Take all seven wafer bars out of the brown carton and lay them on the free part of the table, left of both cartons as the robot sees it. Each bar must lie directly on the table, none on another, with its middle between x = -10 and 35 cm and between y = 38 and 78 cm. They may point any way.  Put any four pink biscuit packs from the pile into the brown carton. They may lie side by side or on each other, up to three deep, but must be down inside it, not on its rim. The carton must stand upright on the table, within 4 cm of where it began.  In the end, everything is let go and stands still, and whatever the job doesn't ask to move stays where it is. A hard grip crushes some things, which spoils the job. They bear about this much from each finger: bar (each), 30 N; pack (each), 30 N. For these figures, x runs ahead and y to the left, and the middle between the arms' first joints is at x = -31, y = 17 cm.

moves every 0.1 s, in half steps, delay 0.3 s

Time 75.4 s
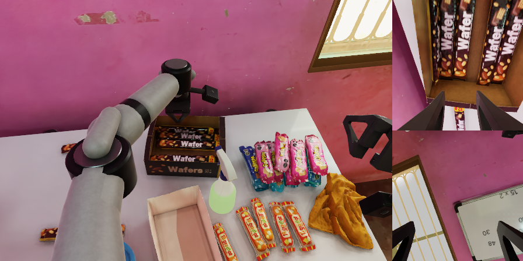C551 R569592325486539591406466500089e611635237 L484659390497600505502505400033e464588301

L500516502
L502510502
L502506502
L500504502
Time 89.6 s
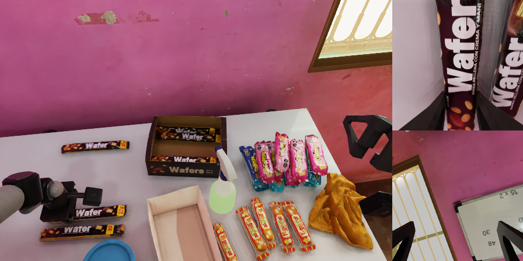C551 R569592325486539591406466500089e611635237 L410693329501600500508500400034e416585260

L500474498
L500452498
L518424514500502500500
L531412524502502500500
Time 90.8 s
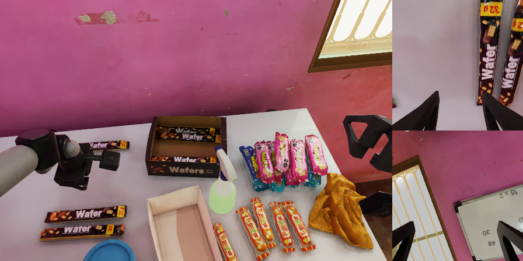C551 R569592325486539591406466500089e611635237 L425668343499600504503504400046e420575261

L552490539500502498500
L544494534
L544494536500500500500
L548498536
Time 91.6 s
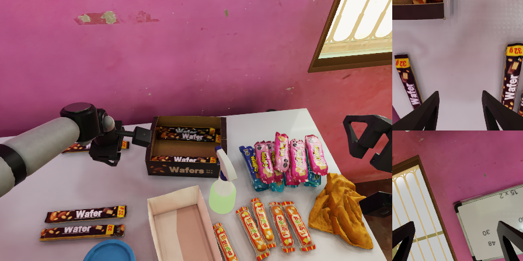C551 R569592325486539591406466500089e611635237 L444663358500600507499507400046e426577273

L546498536
L546498536500502500500
L548498536
L548498534
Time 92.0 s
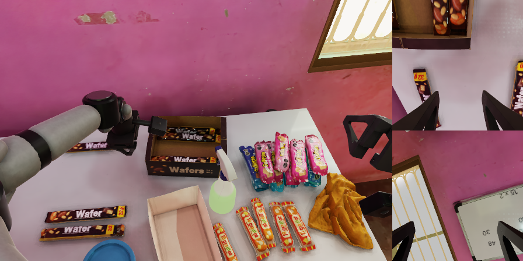C551 R569592325486539591406466500089e611635237 L453662366500600507498507400046e431579280

L546498534498500500500
L548498534500502500500
L546498536
L548498534
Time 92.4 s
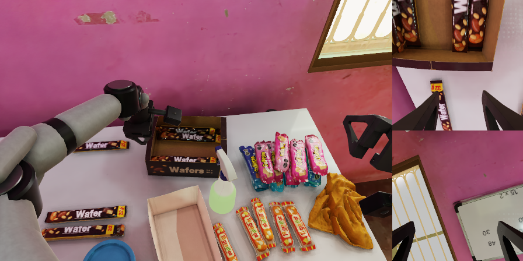C551 R569592325486539591406466500089e611635237 L462660374500600508497508400046e438581287

L548498534498500500500
L550498535498502500500
L550498535
L550498533500504500500
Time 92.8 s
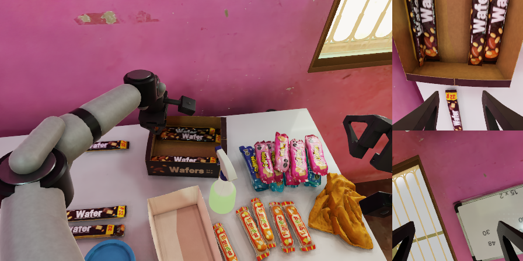C551 R569592325486539591406466500089e611635237 L471658382500600509496509401046e446584293

L549500528
L536504517
L527510513
L521516513
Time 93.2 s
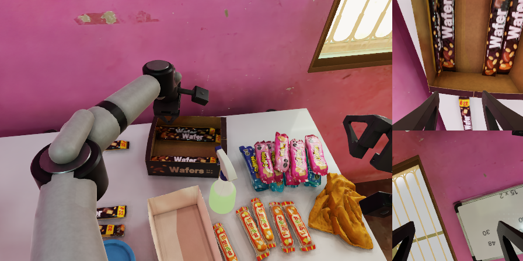C551 R569592325486539591406466500089e611635237 L479657390500599511495511401046e455587298

L519516510
L516514502
L510514497
L501518496
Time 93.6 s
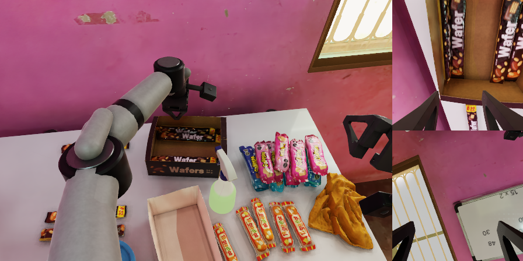C551 R569592325486539591406466500089e611635237 L484658394500599511495511401046e462589301

L496520498
L498520498
L500520498
L502518498
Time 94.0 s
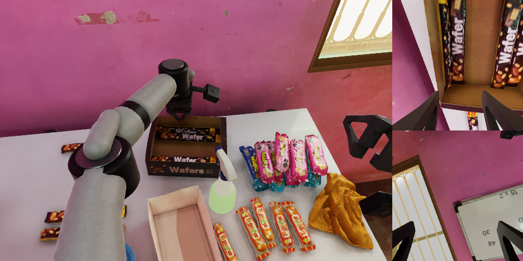C551 R569592325486539591406466500089e611635237 L486660394500599510494510401046e464590302

L500512500
L498506500
hold
hold
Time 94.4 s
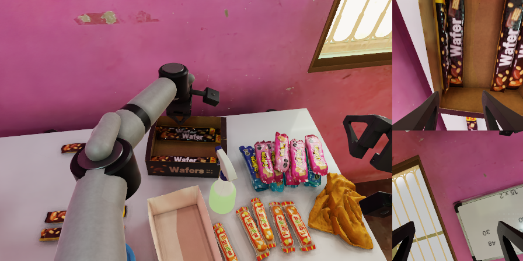C551 R569592325486539591406466500089e611635237 L486663393500600510494510401046e464591302

hold
L498512498502502498500
L498520498
L497536496504500499500
L486552496506498501500
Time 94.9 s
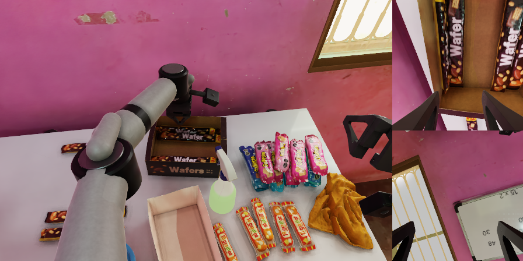C551 R569592325486539591406466500089e611635237 L486663394500599510494510401046e464592302

L485560494506498499500
L483558494506498499500
L483556494506498499500
L485556492506498499500
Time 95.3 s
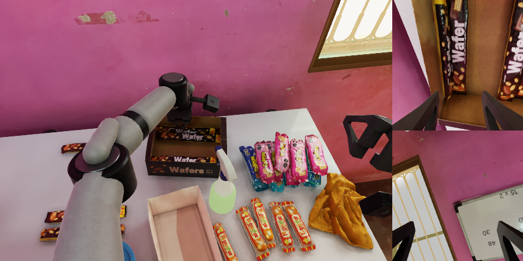C551 R569592325486539591406466500089e611635237 L486670394501599515493515401046e462595302

L489558495
L492558497502498500500
L491554505
L503548508
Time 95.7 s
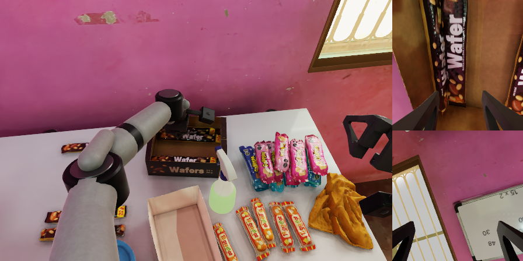C551 R569592325486539591406466500089e611635237 L484680394502598520493520402046e459600302

L509532509
L509524505
L503514494
L496508483
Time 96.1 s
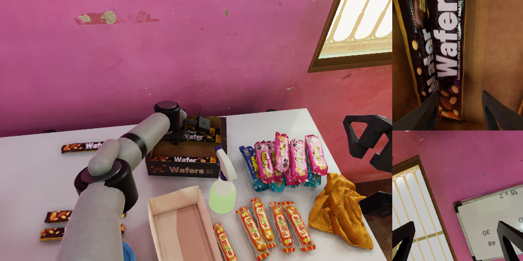C551 R569592325486539591406466500089e611635237 L481690395501598521494521402046e461606303

L495504473
L486504468
L484504470
L483504472
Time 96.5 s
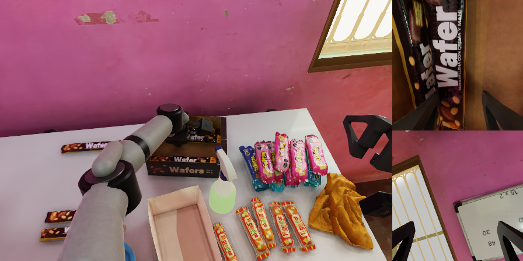C551 R569592325486539591406466500089e611635237 L483691394502598522493522403046e461607303

L486490480
L489476489
L498464516492492501500
L507454541488488502500
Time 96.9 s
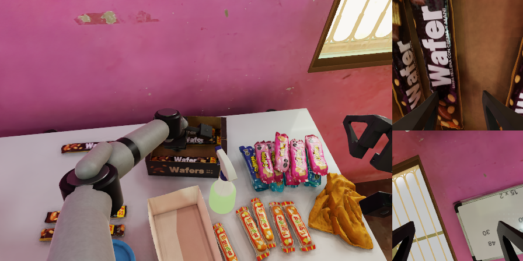C551 R569592325486539591406466500089e611635237 L483691389503598521493522403047e456605301

L510476532492492501500
L528502506
L515518494
L497516494
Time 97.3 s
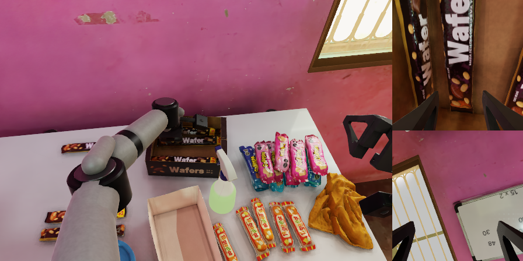C551 R569592325486539591406466500089e611635237 L479685393500599517500517401047e460603302

L494508497
L494502499
L494502499
L496502498
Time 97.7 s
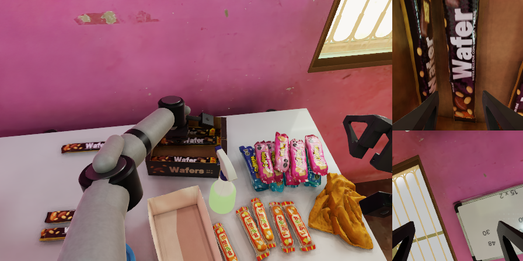C551 R569592325486539591406466500089e611635237 L483686393501599516498516401047e463604303

L496502498
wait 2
L501508492504494501500
L500512488506490501500
L499526494506492501500
L494534503
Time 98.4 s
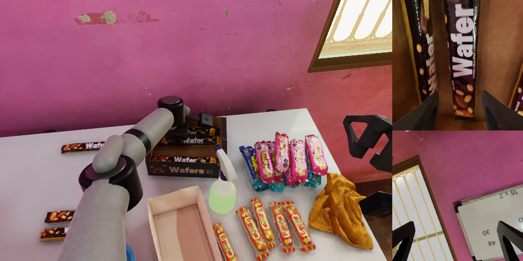C551 R569592325486539591406466500089e611635237 L483686393501599516499516401047e463604303

L494528501500498500495
L500512502500500500495
L508498503502502500493
L503496504502500500493
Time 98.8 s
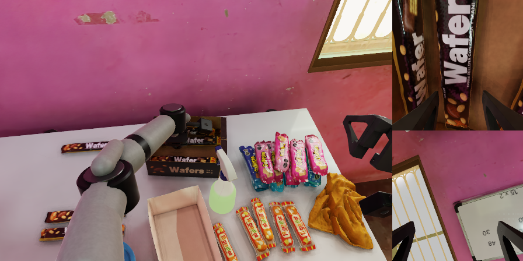C551 R569592325486539591406466500089e611635237 L482692392499598518504518402046e462606303

L501496504502500500493
L500498502502500500493
L500498502502500500493
L500498502500500500493
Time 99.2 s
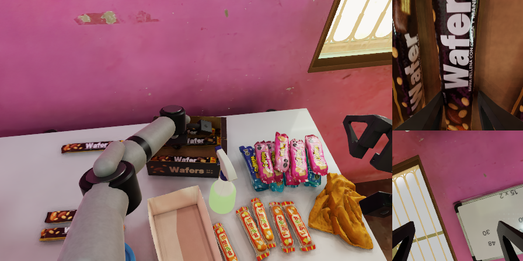C551 R569592325486539591406466500089e611635237 L482693392499598518503518402036e462607303

L504498501500500500495
L500500498500500500495
L496496499501500494507
L492488501500500488500
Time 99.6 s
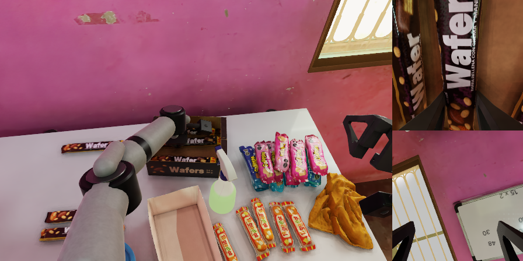C551 R569592325486539591406466500089e611635237 L482693392499598519503519402032e462607303

L486486500500500482500
L482482502501498478500
L486480502503500476500
L490482503503500474500
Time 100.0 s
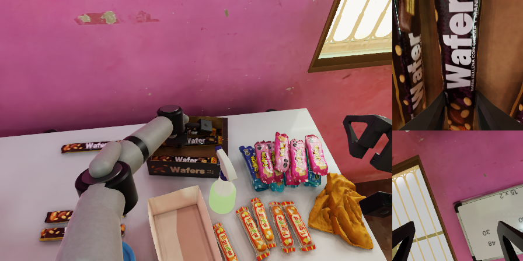C551 R569592325486539591406466500089e611635237 L483692392505598518504518402032e460607302

L492484501501500474500
L490488499501498476500
L490488497499500474500
L492484497500500470500
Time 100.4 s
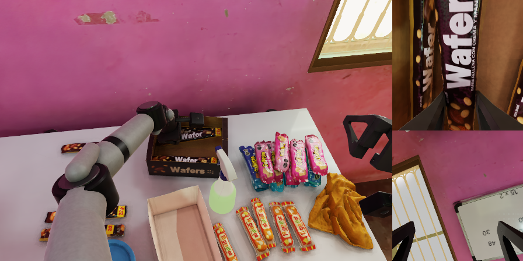C551 R569592325486539591406466500089e611635237 L481687392521596520507519402032e452606301

L490492497500500482500
L491504495
L502504496
L502504496
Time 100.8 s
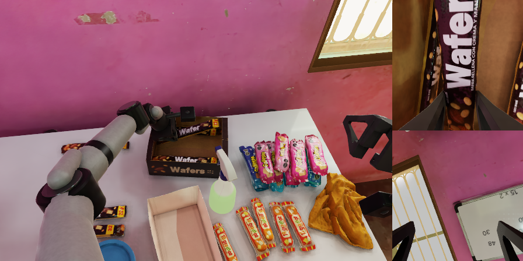C551 R569592325486539591406466500089e611635237 L480684393538590521511518402032e447607299

L501504496
L501504496
L501504496
L502504496
L500502498
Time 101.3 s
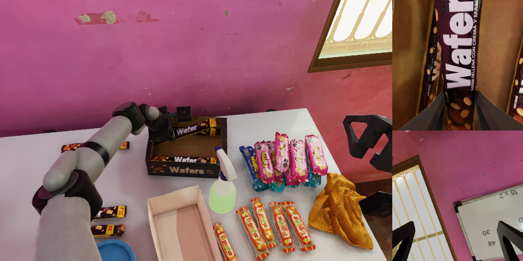C551 R569592325486539591406466500089e611635237 L479684393539590521511518402032e446607298

hold
hold
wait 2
L513482494
L528464489500498502500
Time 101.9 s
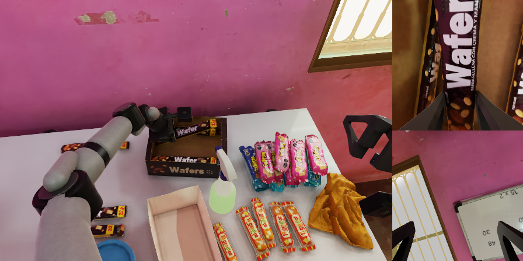C551 R569592325486539591406466500089e611635237 L479684392539590520511518402032e446607298

L539434491504498513500
L538406501514496520500
L526400505519496525500
L507414505521494529500
L476446495511494524500
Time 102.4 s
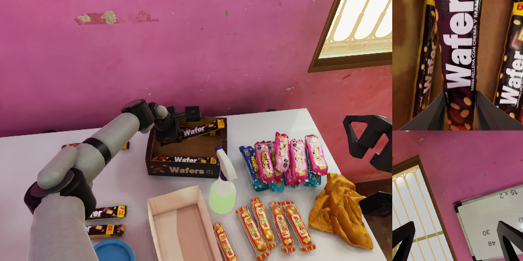C551 R569592325486539591406466500089e611635237 L486678389536591520511517402032e445603297

L462466485504496517500
L443486477499496510500
L435494472497496508500
L435496472495498505500
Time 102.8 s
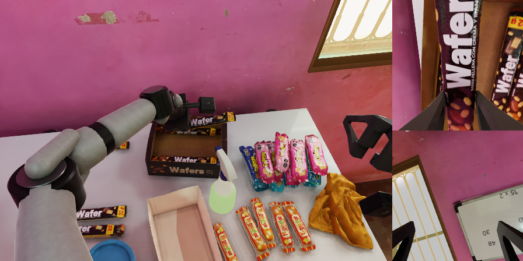C551 R569592325486539591406466500089e611635237 L488665388521594528508527404032e444593295

L439494472493498505500
L445492471495498505500
L445494469495500505500
L445494469496500503500
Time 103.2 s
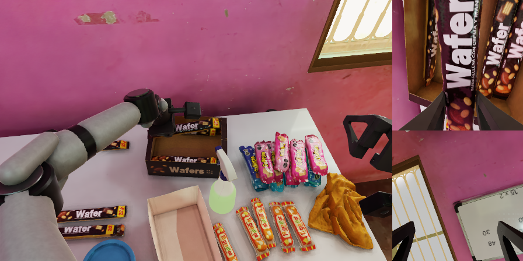C551 R569592325486539591406466500089e611635237 L476666382516595525509524403032e438589291

L441494470496498503500
L443494471495498505500
L445496471493500505500
L447494471493500505500
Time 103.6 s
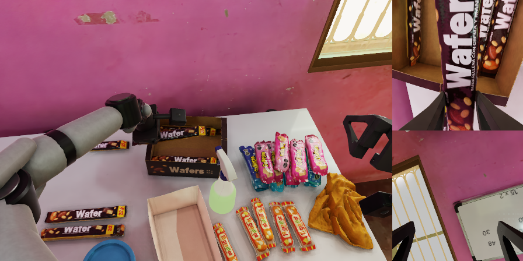C551 R569592325486539591406466500089e611635237 L466666375513597521509520402032e433586286

L443494471495500505500
L443494471495500505500
L443494471495500505500
L443496471495500505500
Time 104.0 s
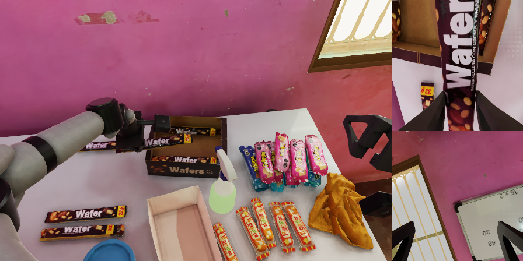C551 R569592325486539591406466500089e611635237 L455667369510598515509515401032e429584281

L443496471495500505500
L443496471495500505500
L443494471495500505500
L445494469495500505500
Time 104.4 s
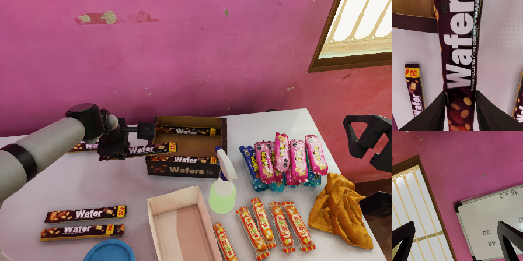C551 R569592325486539591406466500089e611635237 L445668363508599511509510401032e426582276

L444494469495500505500
L443496471495500505500
L443496473495500505500
L445502473495498505500
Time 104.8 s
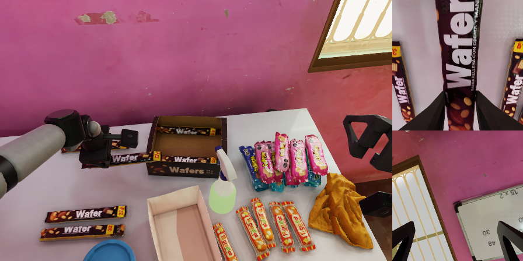C551 R569592325486539591406466500089e611635237 L434669356505600506509506401032e423580271

L441506472497498506500
L445514475498498504500
L449522475498498504500
L455534476
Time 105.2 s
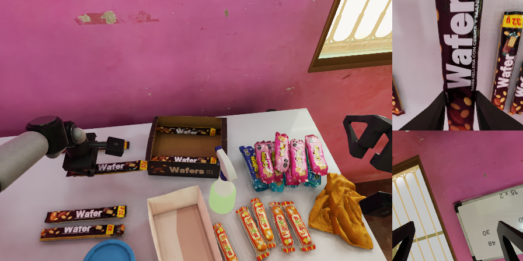C551 R569592325486539591406466500089e611635237 L425670350503600502507502400032e421580268

L459542477
L462548483
L464548483
L475530489
